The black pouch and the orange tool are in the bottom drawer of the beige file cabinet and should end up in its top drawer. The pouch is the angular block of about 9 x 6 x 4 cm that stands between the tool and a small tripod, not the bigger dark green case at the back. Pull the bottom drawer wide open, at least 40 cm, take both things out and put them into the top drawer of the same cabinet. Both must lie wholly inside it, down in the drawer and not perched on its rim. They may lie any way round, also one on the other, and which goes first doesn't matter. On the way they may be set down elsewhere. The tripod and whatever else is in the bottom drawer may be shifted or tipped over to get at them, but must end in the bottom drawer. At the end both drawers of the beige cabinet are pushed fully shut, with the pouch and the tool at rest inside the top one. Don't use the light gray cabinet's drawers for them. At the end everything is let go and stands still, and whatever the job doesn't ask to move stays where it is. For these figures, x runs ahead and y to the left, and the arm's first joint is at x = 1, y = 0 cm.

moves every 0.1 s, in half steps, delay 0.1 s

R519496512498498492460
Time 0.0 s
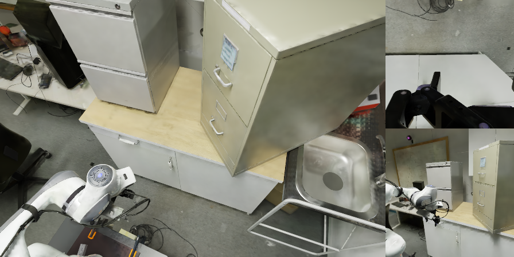C556 R418736327484597517406480527090e369647214

R535492523497496482460
R560486541495494471460
R576480556493492462467
R573480554492494464477
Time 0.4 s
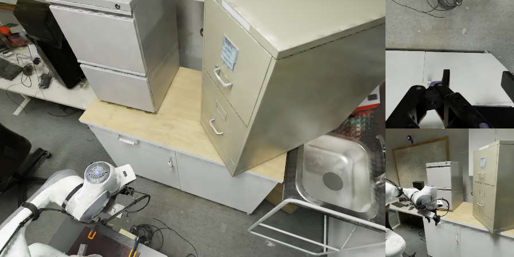C556 R423735331494598517404489525060e370646217

R579480558492494464486
R585480559492494461495
R579482555493494467500
R579480558494494465500
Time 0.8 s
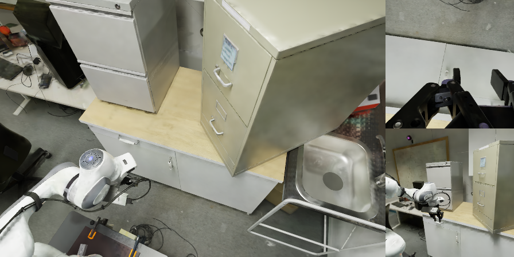C556 R434732339512598513402509520045e371641227

R584478561493492462500
R578478557494494465500
R580478561495494463500
R582476564495492463500
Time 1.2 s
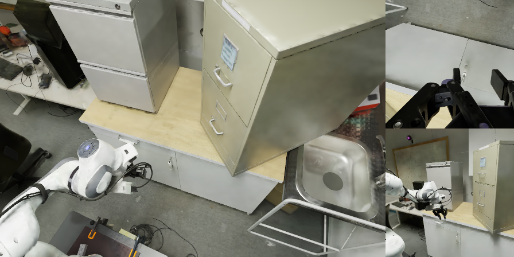C556 R443730345526596512404524516045e372639234

R577478558497492467500
R579476562498492466500
R583474563498490463500
R577474558497492467500
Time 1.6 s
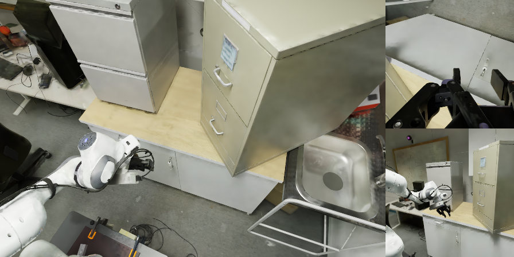C556 R453727352542590512410541511045e374637242

R577472561498490466500
R581470566499488464500
R574472562500490467500
R576472563500488467500
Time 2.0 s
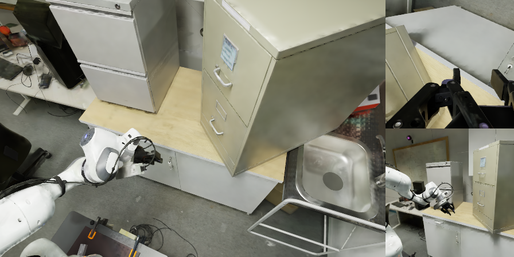C556 R465723360558580514419558504045e377636251

R579470565500486467500
R574470559501488469500
R577470561502486471500
R579466565502484468500
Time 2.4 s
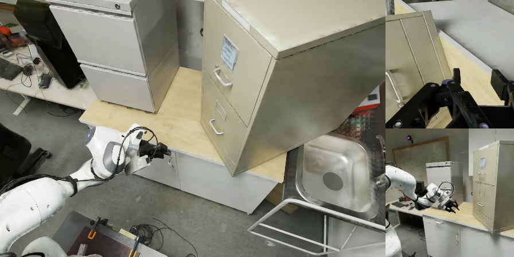C556 R474720366568572517428569499045e380635256

R573468561502484471500
R577468561503484469500
R578466564504482467500
R572468558504484472500
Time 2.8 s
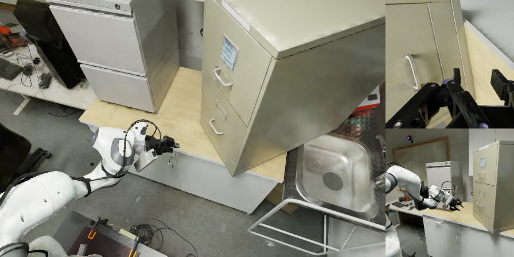C556 R484716373577559523441580493045e385636262

R572468558504482472500
R569466559503482473500
R566466556505482474500
R552474545505486482500
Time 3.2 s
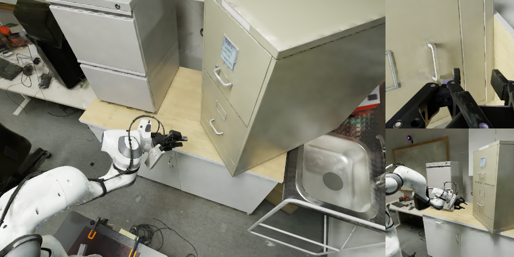C556 R494711379583546530455589488045e390637267

R543478540502488485500
R539480535503488488500
R536478533503490488500
R534480529504490490500
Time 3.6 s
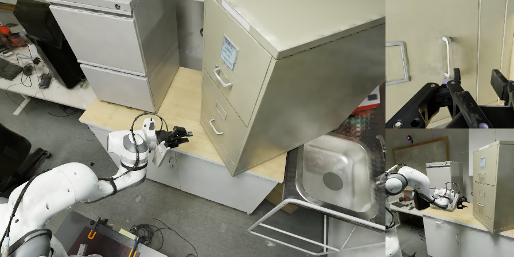C556 R499709383585540533462592487045e393637270

R529484526504490490500
R525484523503492492500
R525486521503492492500
R525486521502492494500
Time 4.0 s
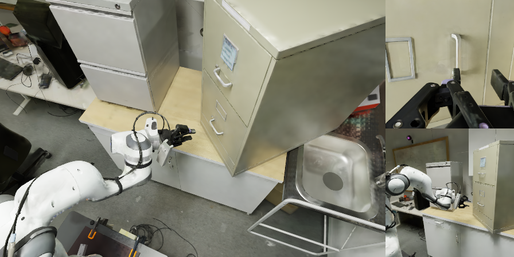C556 R502708385586537536466593486045e395638271

R523486520503492495500
R518488516502494497500
R513490513504496498500
R510492511
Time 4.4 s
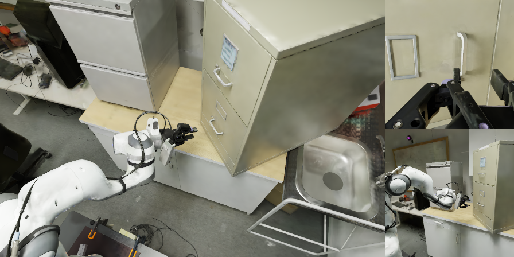C556 R504707386586535537469594485045e396638272

R508492510
R508492510
R508492510
R507494507
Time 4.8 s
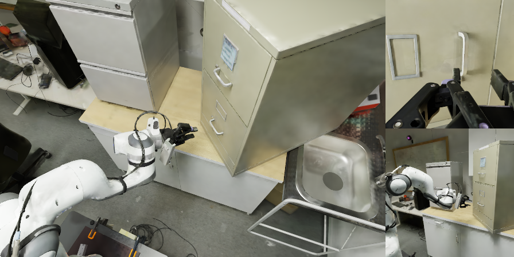C556 R504707387586534538469594486045e397638272

R506498506
R503500502
hold
hold
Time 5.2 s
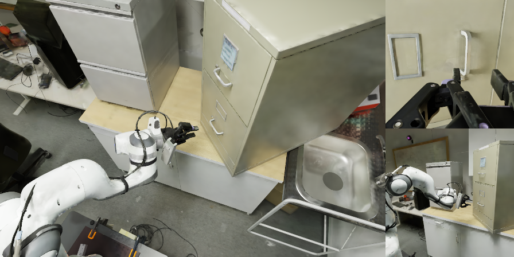C556 R505707387586534539469594486045e398639273

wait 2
R516506508
R534514517
R558526528
R574538536
R561532532
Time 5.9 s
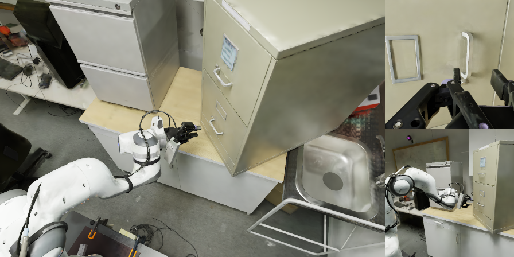C556 R510709389586534538469594486045e401640276

R560532536
R554526535
R551520535
R547518530
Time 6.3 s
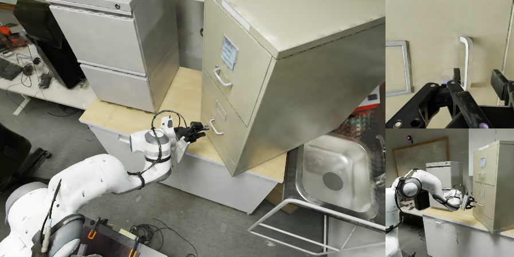C556 R519713393586534538469594486045e408644281

R539514528
R533512523
R526508522
R520506517
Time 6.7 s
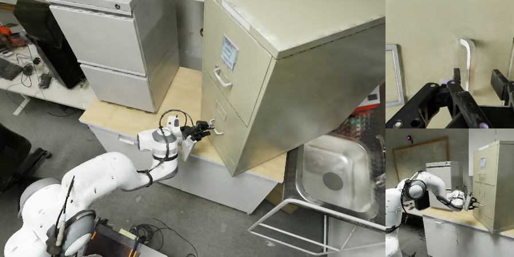C556 R524716395586534538469594486045e413647285

R516504515
R517504514
R517506514
R517504511
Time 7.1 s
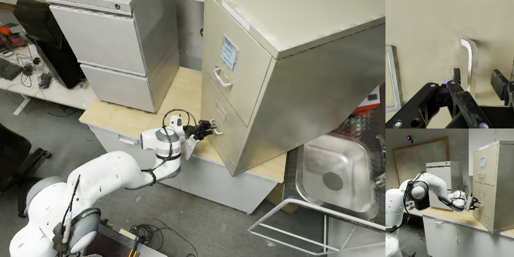C556 R527717397586534538469594487045e415649286

R511504509
R505500508
R501498506498498499460
R500498504498500499460
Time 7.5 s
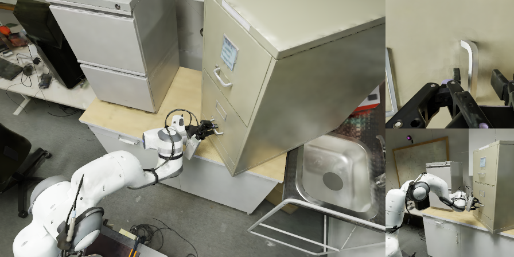C556 R528717397586534539469594487038e416650287

R500498504498500499460
R501498503498500499467
R501500503497500501477
R499502502497500501486
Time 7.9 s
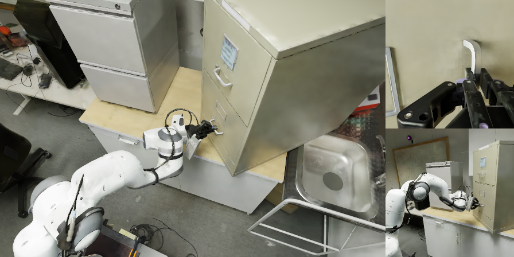C556 R528717398586534539469594487012e416650287

R497506501497500501488
R497506501497500501488
R497506501497500501488
R497506501
R497506501
R497506501
R497506501
R497506501
R497506501
R497506501
R497506501
R497506501
R497506501
R497506501
R497506501
R484506495
R471506489
R447506478
R423506468
R396506455
R372506444
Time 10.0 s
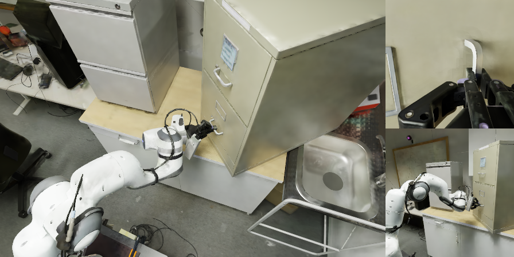C556 R525717396586533539469594487012e413648285

R370506443
R361506439
R357506437
R355506438
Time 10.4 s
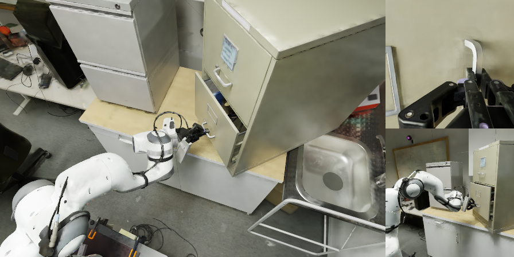C556 R514717391586534538469594486012e406643280

R351506436
R350506435
R351506436
R350506435
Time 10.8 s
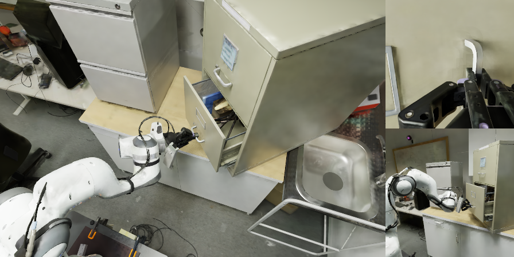C556 R501717385586534538469594486012e397639274

R350506435
R351506436
R351506436
R348506436
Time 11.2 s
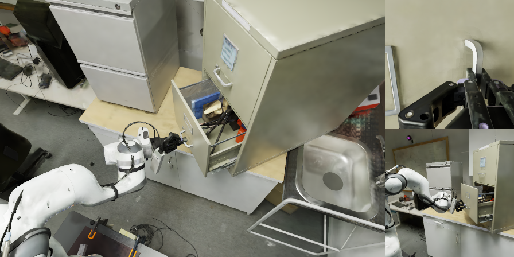C556 R488717379586534538469594485012e388636266

R352506438
R350506437
R350506437
R354506439
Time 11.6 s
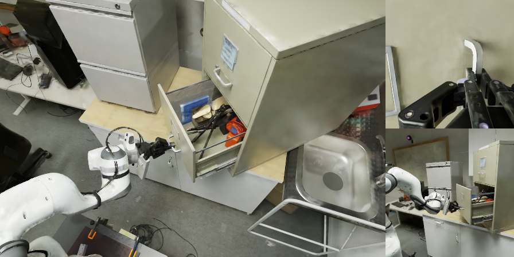C556 R476716374586534538469594486012e380635259

R354506439
R354506439
R357506442
R357506442
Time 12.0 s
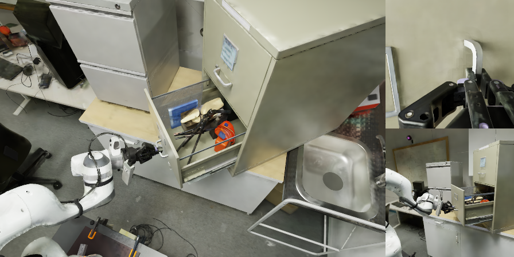C556 R462716367586535537468594486012e371636249

R357506442
R360506444
R360506444
R360506444
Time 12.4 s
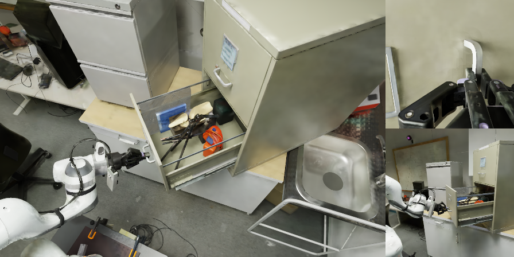C556 R446716360586535536468594486012e363640236

R364506446501494498490
R365506447501494498490
R373506450501492498490
R383506456501492498490
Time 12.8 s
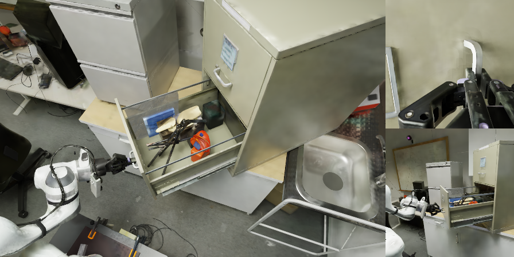C556 R433716354587535536468594487012e359645225

R398506463501492498490
R412506470501492498490
R425506476501494498490
R435506480500494500490
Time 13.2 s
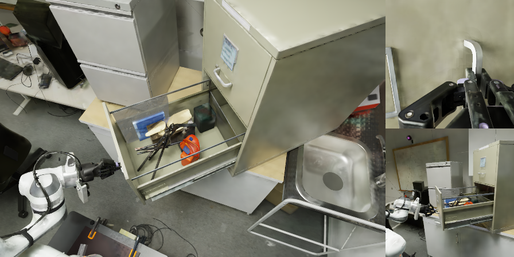C556 R424716350587534536468594487012e359649217

R444506483
R448506485
R449506487e523514467
R449506487e525512468
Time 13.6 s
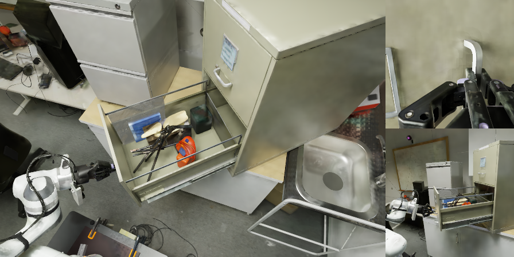C556 R421716349587534537468594487012e360650214

R448506485
R453506489
R459506490500494500490
R464506493500494500490
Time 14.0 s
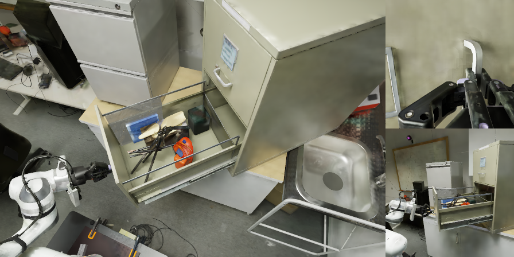C556 R419716347587534536468594487012e361650213

R466506495
R467506496
R467506496
R467506496
R467506496
R467506496
R477504495
R489500495
R489500495500494500523
R489500495500494500523
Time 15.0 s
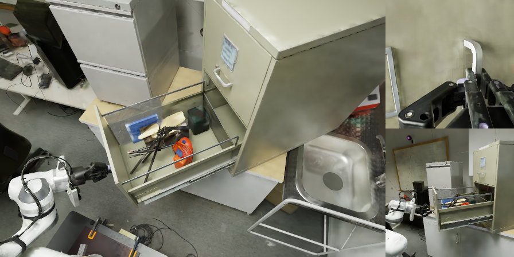C556 R419716347587534537469594487012e362651212

R489500495498494499523
R501500487498500499514
R508502484497502498505
R509504482
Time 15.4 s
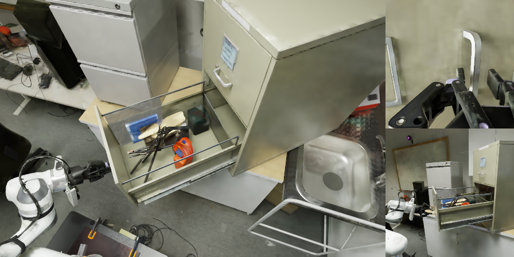C556 R416716349585534540469594487035e362651211

R509506482
R508504484
R508504488
R504502493
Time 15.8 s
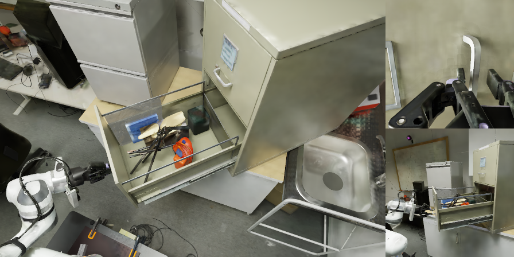C556 R417716347585534539469594486035e362652210

R500500496
hold
R479490492500500500515
R459478483500500500515
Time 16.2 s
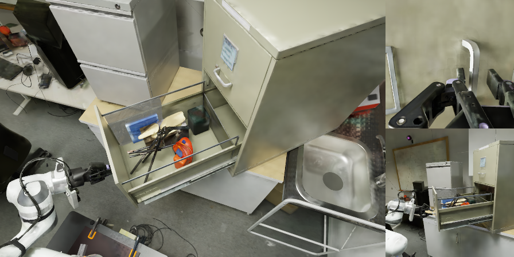C556 R417717346586535538468594486038e363653208

R451434495495500504540
R452390508493498507540
R461356520491498511540
R470344524488498516534
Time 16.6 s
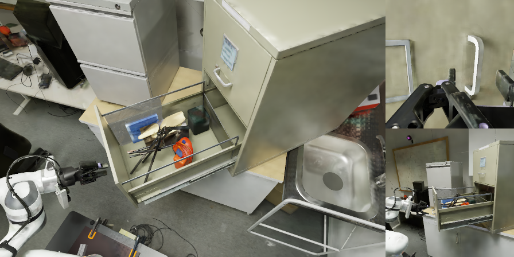C556 R410703345584540537465592482069e367655204

R483388520490500512526
R489436517493500507517
R496476514496500502509
R497498512
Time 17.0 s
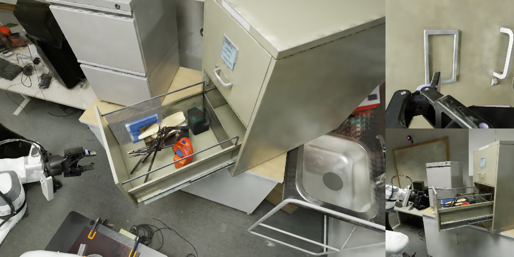C556 R408691346582544537461590479090e369656203

R497500512
R497500512
R497498512
R498496511
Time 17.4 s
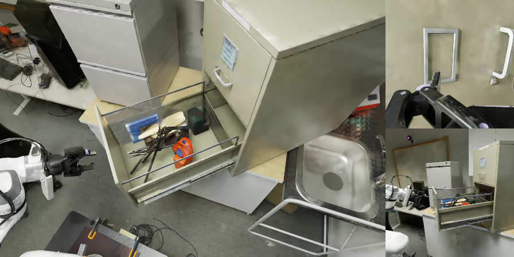C556 R408692347582545536461589478090e369655204

R500496507
R501496503
R502496501
R503496499
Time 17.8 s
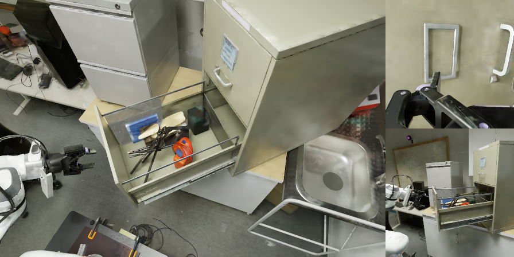C556 R408692348582545536461589477090e369654205

hold
hold
hold
hold
hold
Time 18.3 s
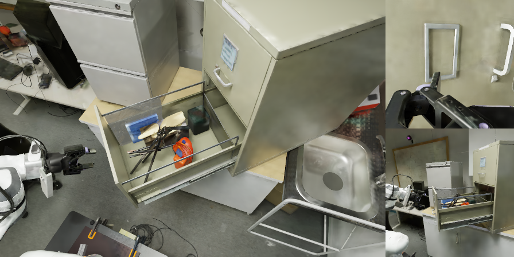C556 R408692348582545536460589478090e369654205

hold
hold
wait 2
R497456501494500506500
R493410503489498514500
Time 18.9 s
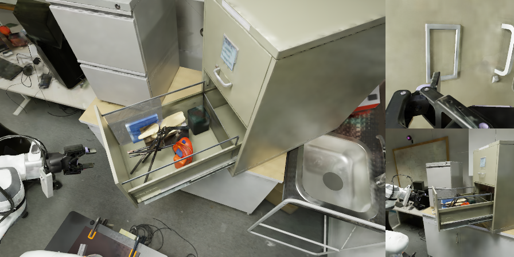C556 R408691348582544536461589479090e369654205

R497372508482494521500
R501356513477492528500
R519362519474488533500
R532372528471486538500
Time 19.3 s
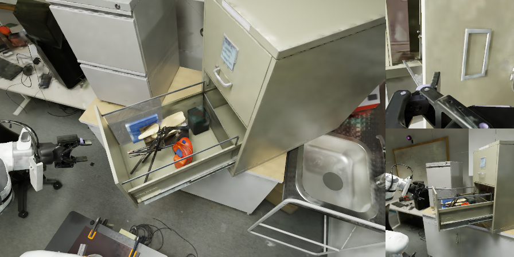C556 R412667347577555533452583472090e372651208

R555388537467484541500
R571398545466484542500
R575426550468484539500
R574448552472484537500
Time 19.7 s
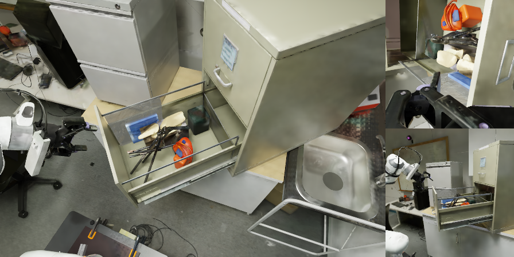C556 R425651349564571529440570460090e376646216

R568464553474484533500
R539480544480486523500
R540494542483486523500
R543506540482484524500
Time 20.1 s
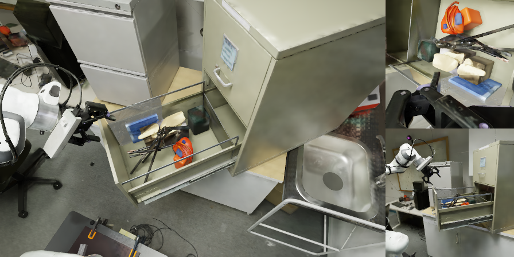C556 R435648352556579525435561454090e380641226

R559514538481482526500
R545510534486486522500
R547518535487486520500
R546528536486486522500
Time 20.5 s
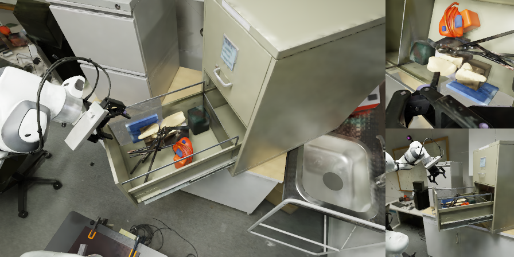C556 R445650354548585521432551448090e383638233

R555536537483484523500
R541528533488486519500
R542534534488486519500
R541540536488486519500
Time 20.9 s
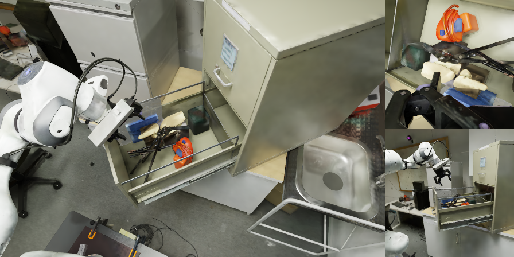C556 R456657356539590516430541442090e387637241

R548548536487484520500
R536538533489486517500
R538542534492486516500
R539546535492486516500
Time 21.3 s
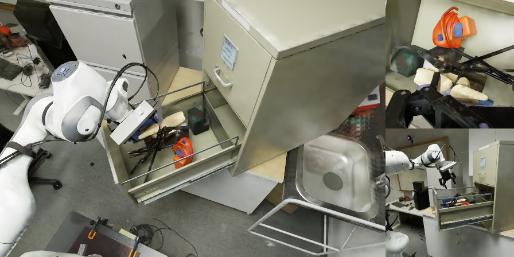C556 R464664357532594512429532438090e389636248

R549554534491484518500
R539540532493486515500
R542546534494488513500
R541550536496486514500
